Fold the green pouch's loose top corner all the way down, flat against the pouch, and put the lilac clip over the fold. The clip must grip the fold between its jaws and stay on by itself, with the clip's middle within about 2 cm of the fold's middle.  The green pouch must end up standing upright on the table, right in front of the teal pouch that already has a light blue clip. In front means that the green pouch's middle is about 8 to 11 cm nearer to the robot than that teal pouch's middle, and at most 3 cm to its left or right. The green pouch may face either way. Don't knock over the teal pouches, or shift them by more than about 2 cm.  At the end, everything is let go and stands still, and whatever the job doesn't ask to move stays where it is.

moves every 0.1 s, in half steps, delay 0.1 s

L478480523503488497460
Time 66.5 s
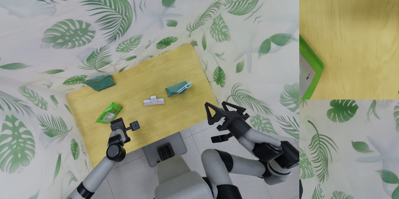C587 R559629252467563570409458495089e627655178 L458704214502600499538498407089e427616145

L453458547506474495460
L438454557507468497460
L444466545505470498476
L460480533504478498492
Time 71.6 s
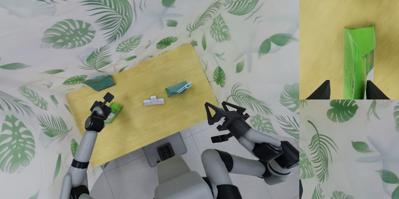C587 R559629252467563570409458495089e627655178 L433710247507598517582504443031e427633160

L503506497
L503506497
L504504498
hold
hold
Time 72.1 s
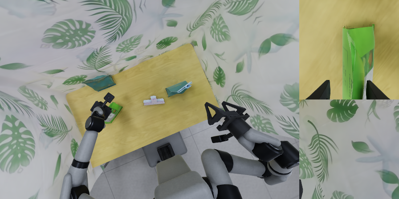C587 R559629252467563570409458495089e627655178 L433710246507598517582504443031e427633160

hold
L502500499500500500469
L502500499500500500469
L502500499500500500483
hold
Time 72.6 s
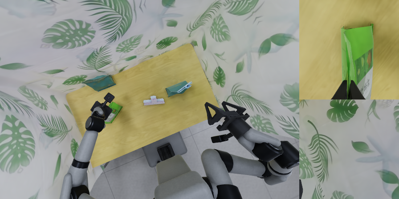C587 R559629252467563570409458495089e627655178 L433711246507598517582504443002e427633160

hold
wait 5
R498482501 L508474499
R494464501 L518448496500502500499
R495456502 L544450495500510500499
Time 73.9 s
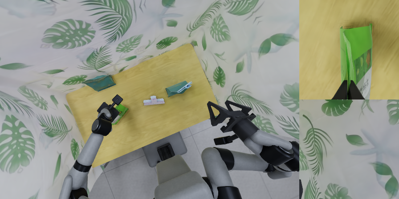C587 R557620252466563570410458494089e628650187 L445705243509598515576502436002e427630160

R496468502 L566482501503516501499
R496468502 L571484501504518500499
R496466502 L569486497503518501499
R497468499 L567486498503518501499
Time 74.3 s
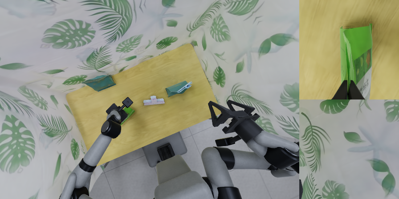C587 R556614252466563570410458494089e628646191 L458704241511598514569502428002e428631161

R496468500 L568484500503518501499
R496466502 L568484500503518501499
R496468502 L567484503504516500499
R498484501 L569486502504516500499
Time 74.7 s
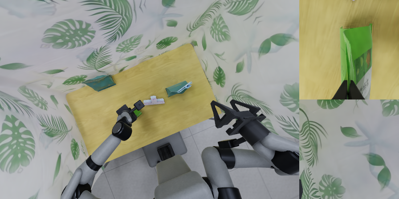C587 R555608252466563570410458494089e628642194 L472703239513598512561502420002e429632165

R501496502 L573486502503516501499e516492536
L571488501503516501499e517488538
L568484509503514501499
L563488513503512501499
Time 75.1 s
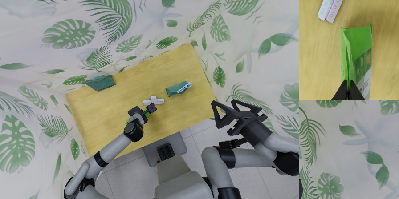C587 R555607252466563570410458494089e628640196 L486702237514598511551502414002e433632172

L563490509502512499499
L566492510502512499499
L566494514501510502499
L564492515503510501499e536500550
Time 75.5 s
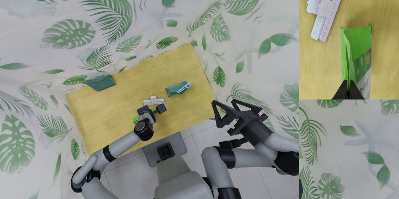C587 R555607253466563570409458494089e628640196 L498702238515598510545502411002e437635179

L567492516503508501499e537500549
L568492520503506501499
L565492521503506501499
L568494520501506497499
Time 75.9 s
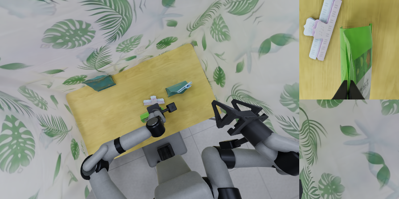C587 R555607253466563570409458494089e628640196 L511701241514598510540504409002e445637189

L568498524500504500499e552504547
L563498522e550496543
L566492525
L567494531502504499499
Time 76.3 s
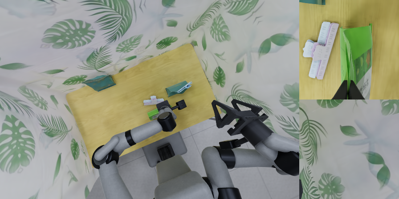C587 R555607253466563570409458494089e628640196 L523702245515598510539503408002e455639197

L564496526
L564496526
L570496528
L564496526e561478532
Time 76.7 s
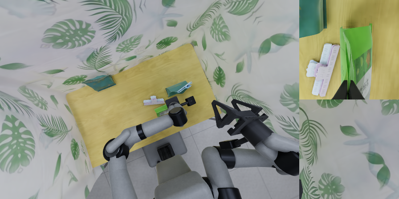C587 R555607253466563570409458494089e628640196 L535701250515598510538504407002e465639203

L567496522e563470528
L568496529
L560492530504504500499
L559496524
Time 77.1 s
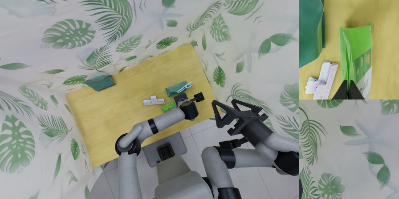C587 R555607253466563570409458494089e628640196 L547703255515598509538503408002e477637208

L551502521
L546502523e556470512
L534496513e538468507
L526494510
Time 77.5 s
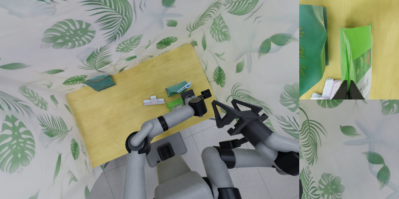C587 R555607253466563570409458494089e628640196 L555704259515598509537503407002e487633211

L522498514
L524500513
L521498508
L520498506e525480502
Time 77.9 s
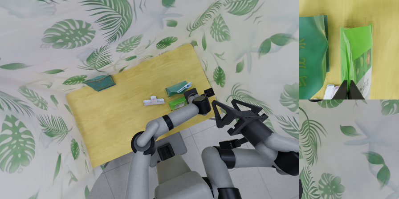C587 R555607253466563570409458494089e628640196 L559704261515598510537504407002e492631211

L516498506e522478501
L512496508
L515494509
L514498507
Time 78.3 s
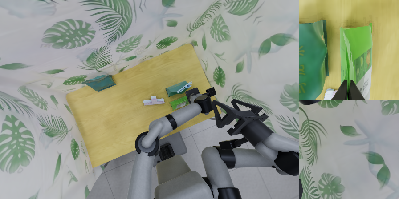C587 R555607253466563570409458494089e628640196 L562705262515598510537504407002e496629211

L512498503
L507498501
L504498500
hold
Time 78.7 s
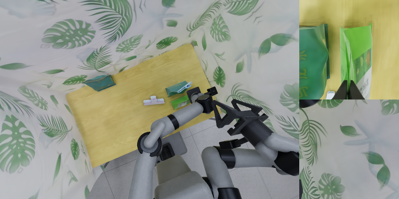C587 R555607253466563570409458494089e628640196 L563705263515598510536504407002e498628211

L503498501
L504498500
hold
hold
hold
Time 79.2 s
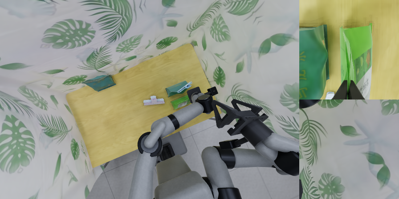C587 R555607253466563570409458494089e628640196 L563705263515598510536504407002e498628211

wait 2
L497506503
L494514505
L491516504
L495514502
L496514502
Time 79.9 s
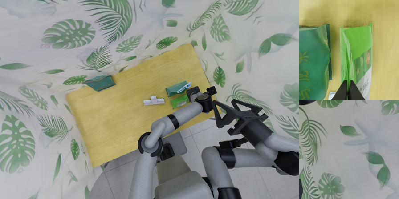C587 R555607253466563570409458494089e628640196 L562706264515598511536504407002e498628211

L497514499
L501514497
L503512497
L501510497
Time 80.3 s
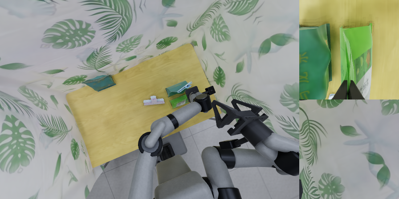C587 R555607253466563570409458494089e628640196 L562708264515598510536504407002e498629211

L501506497
hold
hold
hold
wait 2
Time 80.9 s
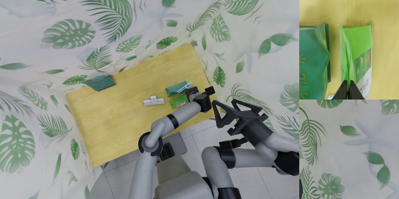C587 R555607253466563570409458494089e628640196 L562709264515598510536504407002e498630211

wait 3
L498504501
L500508500
L499508503500500500539
L501502502500500500539
L499502498498500501529
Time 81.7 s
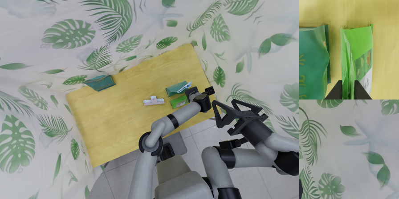C587 R555607253466563570409458494089e628640196 L562710264515598510536504407020e499630211

L497502499498498501509
L497504497
L497502497
L497502499
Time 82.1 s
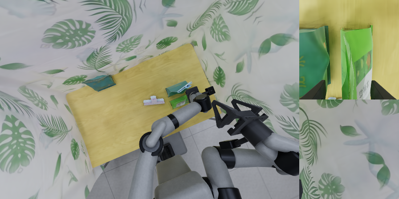C587 R555607253466563570409458494089e628640196 L563710264515598510536504407039e499630211

L496470500
L492440497
L496436500
L483442497501506502521
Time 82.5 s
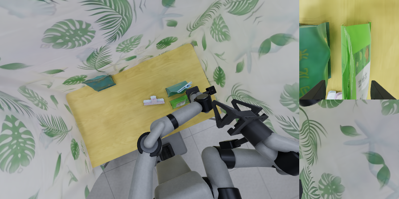C587 R555607253466563570409458494089e628640196 L562704264515598510537504407039e497627211

L467442491499510503521
L446452487499520507512
L429472484500528511500
L442490489500520511500
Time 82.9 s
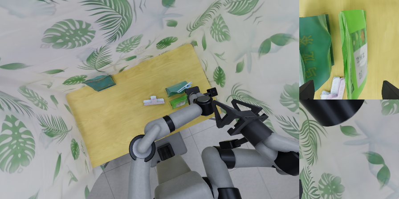C587 R555607253466563570409458494089e628640196 L556694260514599507526503403059e490618210

L439490490500520511500
L438488484500528511500
L445490485500522509500
L439488490502520510500
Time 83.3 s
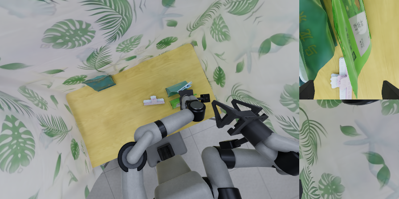C587 R555607253466563570409458494089e628640196 L546693257509599505510504401059e483610208

L436488480500528511500
L448490482500522509500
L441488491501520508500
L438488480500528511500
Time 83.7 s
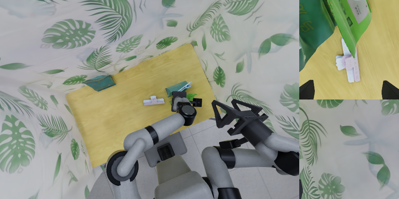C587 R555607253466563570409458494089e628640196 L534692255503600505493505400059e476602203

L448492482500520509500
L449494490502522510500
L449502484502532510500
L446510478501536513500
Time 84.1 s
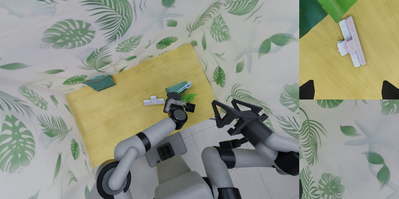C587 R555607253466563570409458494089e628640196 L524691252498600506474505403059e471596198

L448514491504532514500
L461522491506534513500
L471530489507536510500
R487522510489510500500 L478534495509536509500
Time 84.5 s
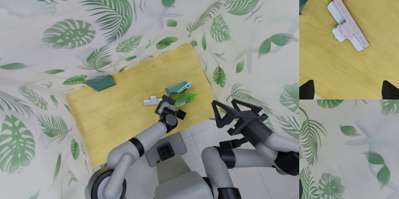C587 R555607253466563570409458494089e628640196 L515694250492599509454505411059e469593194

R472546521479520503500 L481538497509534509500
R464564527474524501500 L489544500509536509500e497518508
R463568525473522499500 L496548502510536507500e499524513
R463562525474522501500 L498554501510536507500
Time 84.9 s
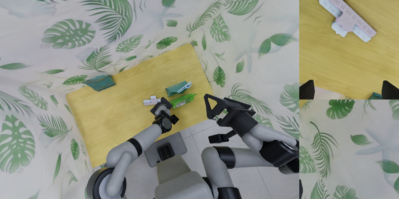C587 R551613257473571565412455513089e627637198 L511703250488597520431506428059e469594194

R463564525473522499500 L496558500508536507500
R463564525473522499500 L502554504510536507500
R462564524473522499500 L502554504510536507500
R462564524474522501500 L500556500508536507500
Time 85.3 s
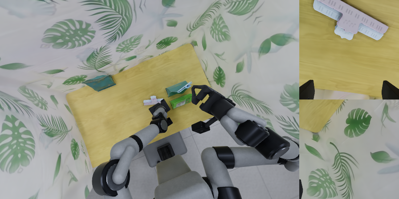C587 R545623262480581555416457533089e626631203 L509712250488595528417506445059e470599197

R462564524474522501500 L501556502510536507500
R463558521478520501500 L503552501510532507500e493544514
R467548519483516501500 L504544500507528506500e486544508
R475536518486512502500 L500538500504520505500
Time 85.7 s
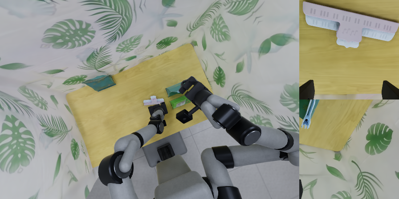C587 R538636266488590542424465554089e622624211 L508723251491592537405504468059e472605200

R485520511492506501500 L494522501503510503500
R486516508494506501500 L498516501503510501500
R486518508493508503500 L506516499503514501500e482524499
R484522509492506501500 L500518500503512501500e477528497
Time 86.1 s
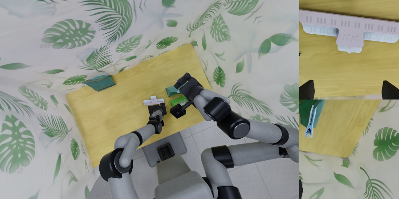C587 R535641269491593535429469563089e619620215 L508728251493591542402502480059e471610201

R488518508494504501500 L496518495501506502500
R490514507496504502500 L496512500
R492512506496504502500e495482504 L497510503501506502500
R492512506495504502500e495480504 L498512501501506502500e478522495
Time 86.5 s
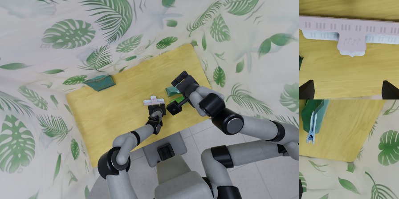C587 R533644270492595531432472567089e617618217 L508731251494590543401501485059e468614201

R491504504 L502512499501508502500e474524492
R488500503501502502500 L496512495
R492506501 L496508495500502500500
R494506501
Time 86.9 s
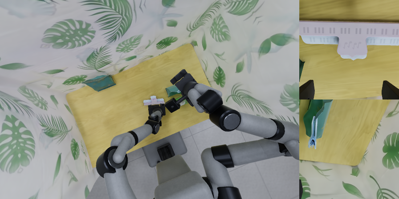C587 R532646271492596528434474570089e616616218 L508733252496590544401500489059e466617201

R496502502 Le489508496
Le489506496
hold
L504498498
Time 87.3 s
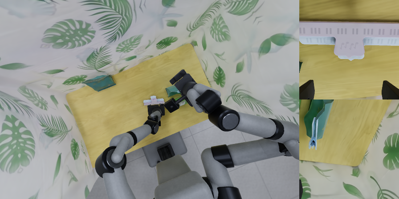C587 R532646271492596528434474570089e616616218 L507733252495589545401500490059e464618200

L504498500
L504498500
hold
hold
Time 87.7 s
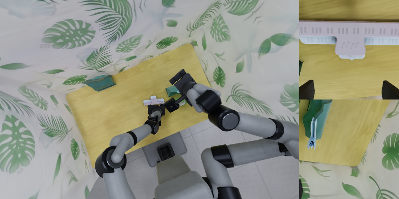C587 R532646271492596528434473570089e615616218 L507733252496589545401500490059e464618200

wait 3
L496528511
L493554523503498501500
L493560527
L503550516e496562500
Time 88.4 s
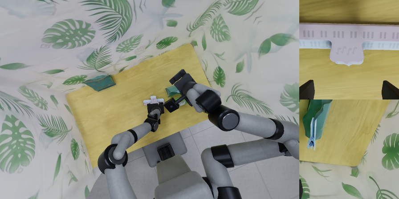C587 R532646271492595528434473570089e615616218 L506738254494589545401499488059e465622201

L503542516502500499500e491556495
L495534513
L488530512
L495524513
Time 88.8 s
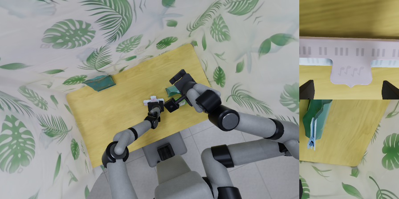C587 R532646271492595528434473570089e615616218 L507746257495589546401501488059e465632201

L500520511
L505512506e493520494
L503510507e492520493
L496512506
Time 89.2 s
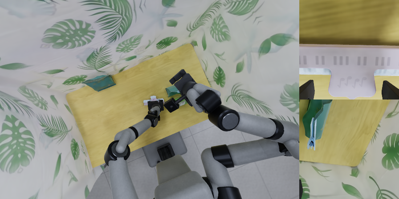C587 R532646271492595528434473570089e615616218 L507749260495588546401500488059e465637201

L490516502
L492514506
L494512507
L501510506
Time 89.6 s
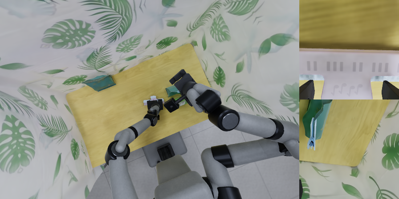C587 R532646271492595528434473570089e615616218 L506752260494589546401499487059e465639200

L502506504
L502502504
hold
hold
